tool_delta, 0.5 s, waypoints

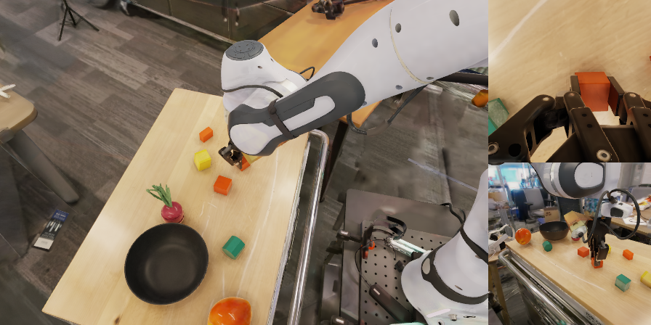R 0 696 507, 1 100 1, -79 2 -62, 32. Camera 722, 0 81 59, 100 0 0

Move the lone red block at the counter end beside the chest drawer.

R496504473498500499468
